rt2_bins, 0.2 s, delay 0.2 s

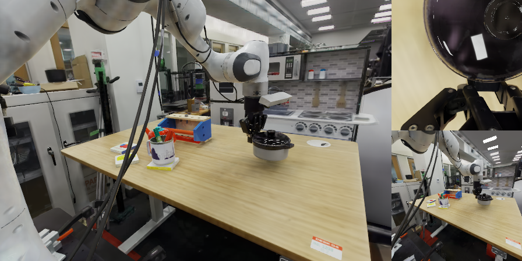R 705 -181 81, 0 0 -100, -95 32 0, 31. Camera -20 -415 348, 79 55 -29, 55 -83 -6

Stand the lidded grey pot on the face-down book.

0 128 128 128 128 128 128 254
